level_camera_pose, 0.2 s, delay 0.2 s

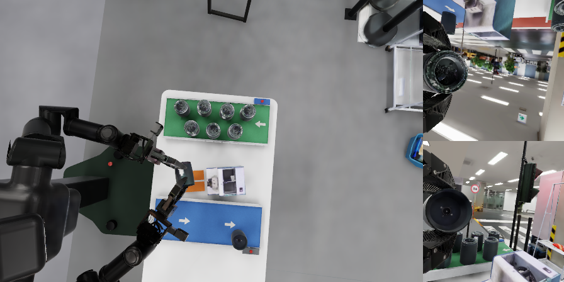R -98 1002 -65, 56 10 82, 6 99 -15, 69. L -102 1008 -39, 91 -6 -40, 1 -98 18, 69. Camera 1283, -1 100 8, 100 1 0
R475750234556510582506599485069 L475752240591494460501402518069

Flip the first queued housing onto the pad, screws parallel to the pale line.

R476751234556510582506599484028 L474752240591494460501402518094
